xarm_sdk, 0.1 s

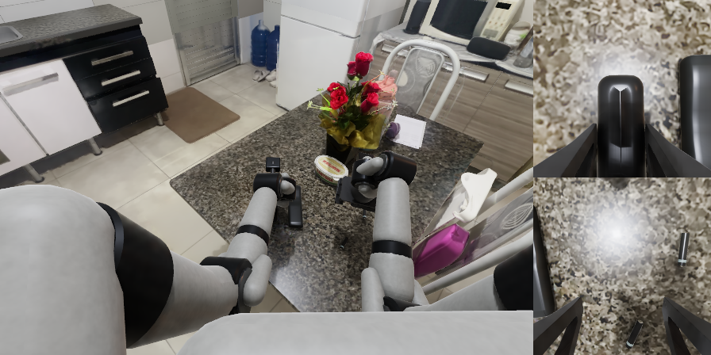R 526 -184 106, 39 3 -92, -21 -97 -12, 64. L 603 33 32, 55 -2 -84, -4 -100 -1, 38. Base. Camera 67 60 685, 69 -1 -72, -1 -100 1
right.set_servo_cartesian([525.7, -183.9, 106.4, -172.9, -21.6, -15.0])
right.set_gripper_position(602)
left.set_servo_cartesian([603.3, 33.0, 32.3, -179.5, -33.3, -2.6])
left.set_gripper_position(356)
base.move(0.0, 0.0, 0.0)

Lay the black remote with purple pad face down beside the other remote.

right.set_servo_cartesian([525.8, -181.0, 107.2, -172.6, -21.7, -14.9])
right.set_gripper_position(607)
left.set_servo_cartesian([600.1, 32.7, 22.7, -179.6, -32.9, -2.3])
left.set_gripper_position(243)
base.move(0.1, -0.2, 0.0)
